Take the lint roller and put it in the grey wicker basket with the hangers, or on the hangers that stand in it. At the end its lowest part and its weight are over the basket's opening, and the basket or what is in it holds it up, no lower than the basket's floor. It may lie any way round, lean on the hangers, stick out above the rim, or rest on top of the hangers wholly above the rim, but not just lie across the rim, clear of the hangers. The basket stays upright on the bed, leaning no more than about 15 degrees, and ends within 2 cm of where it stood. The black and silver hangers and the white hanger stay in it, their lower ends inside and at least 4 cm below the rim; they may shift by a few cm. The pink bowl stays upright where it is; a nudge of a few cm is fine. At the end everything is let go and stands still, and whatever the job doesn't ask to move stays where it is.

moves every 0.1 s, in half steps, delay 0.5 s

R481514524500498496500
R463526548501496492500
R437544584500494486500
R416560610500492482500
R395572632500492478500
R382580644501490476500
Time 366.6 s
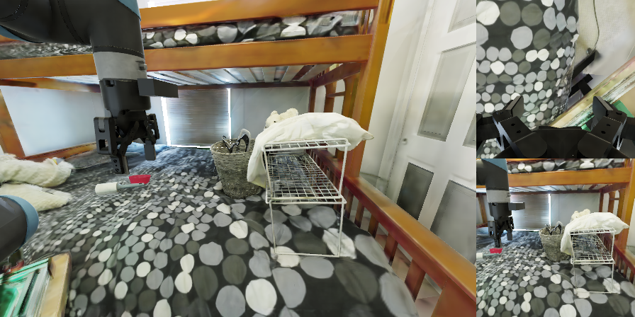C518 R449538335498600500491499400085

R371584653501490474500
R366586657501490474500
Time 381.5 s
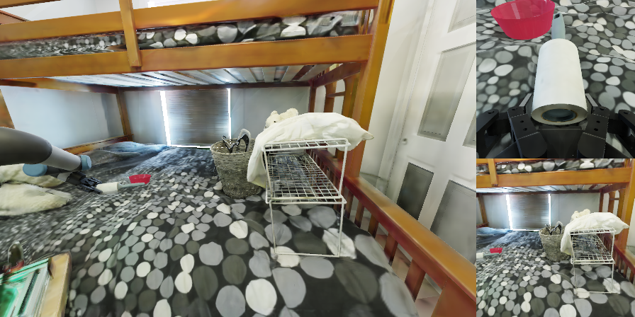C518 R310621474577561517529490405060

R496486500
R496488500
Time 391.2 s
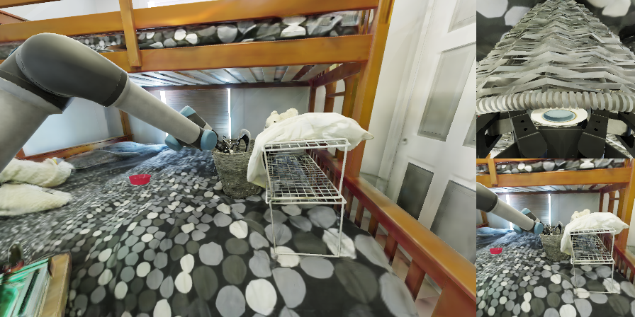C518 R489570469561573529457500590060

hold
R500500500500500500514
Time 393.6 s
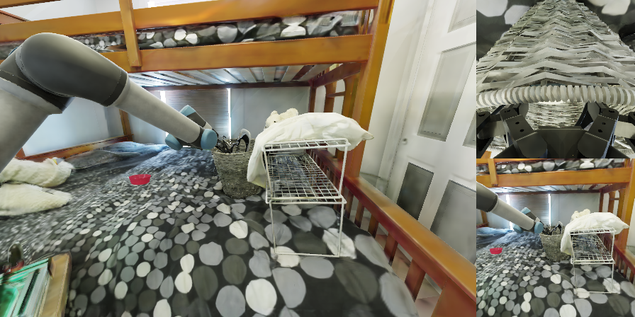C518 R489567469561573529457500590074

R408388456502480496500
R412404458502480496500
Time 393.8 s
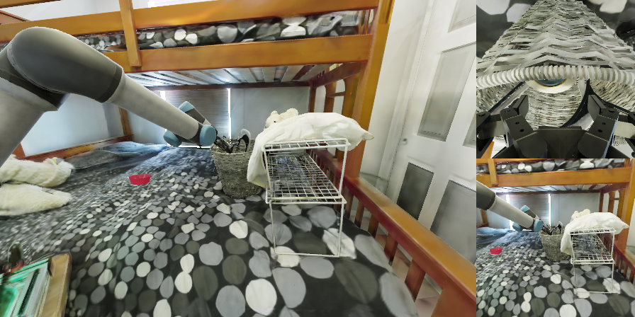C518 R487562468561573530457500590074

R418416461502480496500
R439440471500486496500
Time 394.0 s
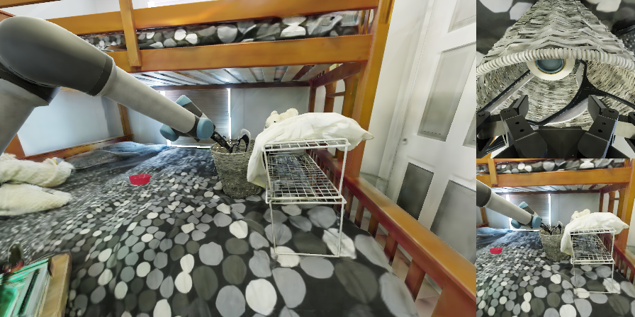C518 R484555466561573531455500590074

R458460481500490498500
R475478487500494498500
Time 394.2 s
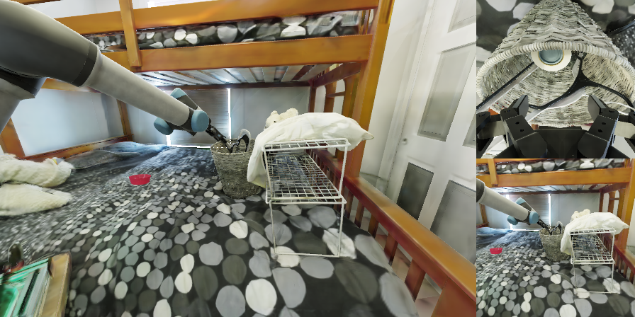C518 R479548464561572533452500588074

R485488492
R490494495
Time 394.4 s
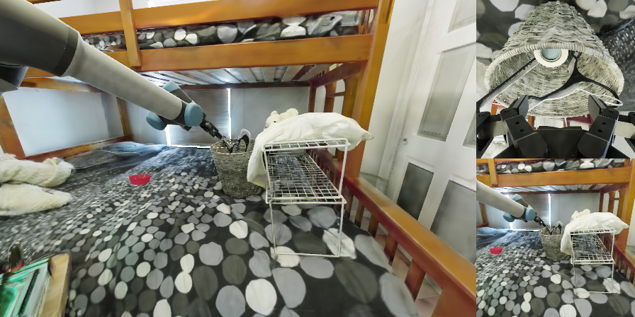C518 R474542462560572536449500586074

R492496497
R494496497
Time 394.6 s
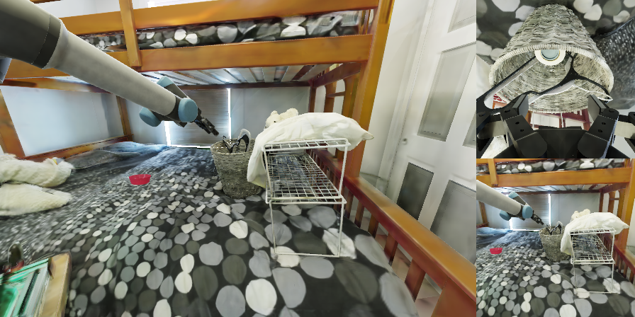C518 R471539460559571538446500584074

R496496500
R498498500
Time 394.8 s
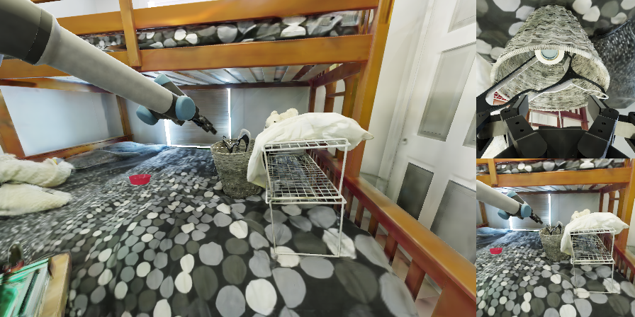C518 R470538460559571538445500584074

hold
hold
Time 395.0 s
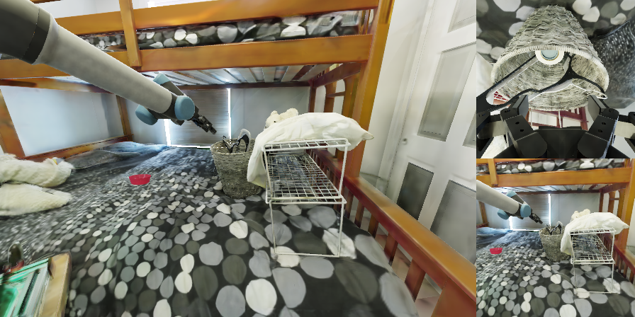C518 R469538459559571539445500584074

hold
hold
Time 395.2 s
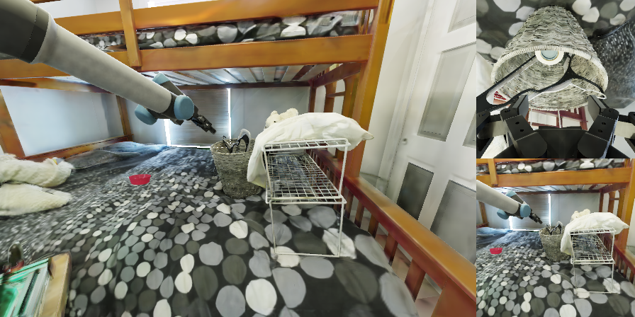C518 R469538459559571539445500583074

hold
hold
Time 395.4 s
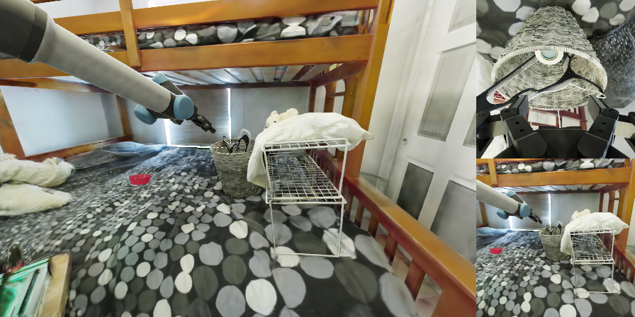C518 R469537459559571539445500583074

hold
hold
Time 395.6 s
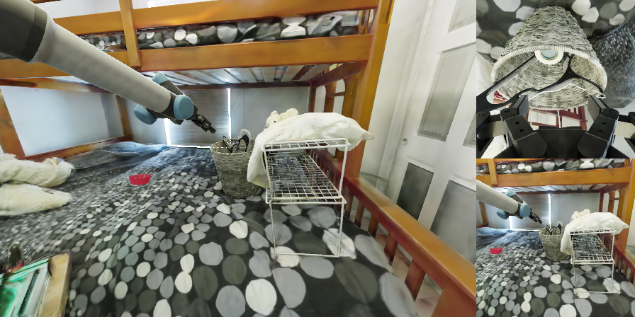C518 R469537459559571539445500583074

hold
hold
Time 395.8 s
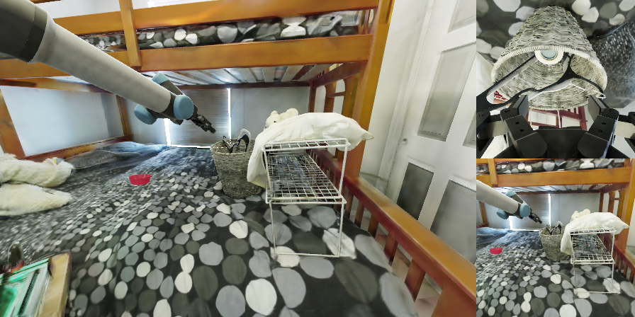C518 R469537459559571539445500583074

hold
hold
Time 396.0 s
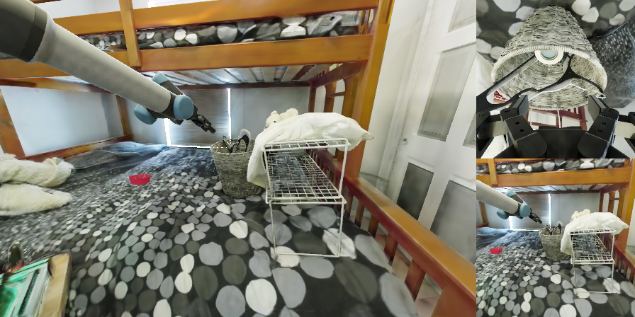C518 R469537459559571539445500583074

hold
hold
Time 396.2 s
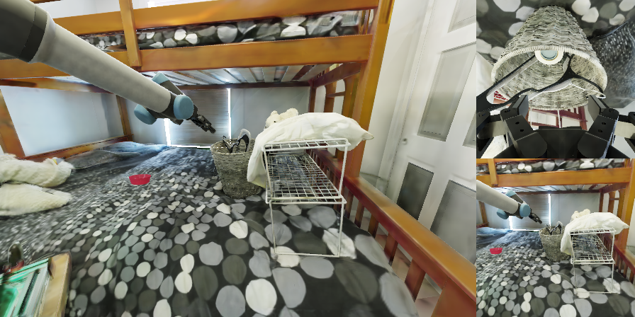C518 R469537459559571539445500583074

done
